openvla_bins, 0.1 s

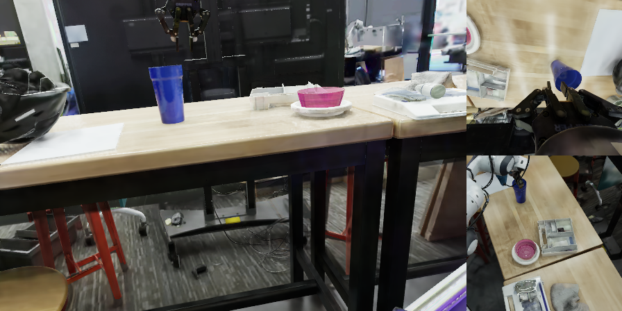R -127 -281 808, -4 89 46, -97 8 -25, 32. Camera 173, -8 -95 -32

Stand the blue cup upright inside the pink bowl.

128 128 128 128 128 127 93
